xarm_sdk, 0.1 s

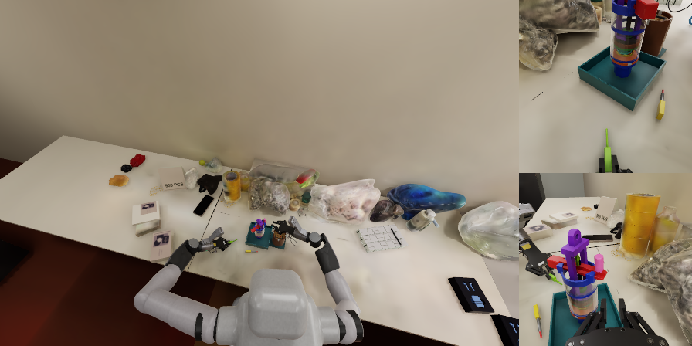R 508 -37 149, 47 84 -26, 87 -49 0, 16. L 440 247 16, 36 -68 -64, -89 -46 0, 9. Camera -42 72 1269, 65 -1 -76, 0 -100 2
right.set_servo_cartesian([507.7, -37.2, 149.3, -179.8, -74.9, 60.6])
right.set_gripper_position(192)
left.set_servo_cartesian([440.3, 247.3, 16.4, 180.0, -50.1, -62.4])
left.set_gripper_position(112)

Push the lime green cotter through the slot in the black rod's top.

right.set_servo_cartesian([507.7, -37.3, 149.3, -179.5, -74.9, 60.2])
right.set_gripper_position(183)
left.set_servo_cartesian([439.3, 248.7, 30.5, 179.9, -49.9, -62.2])
left.set_gripper_position(0)
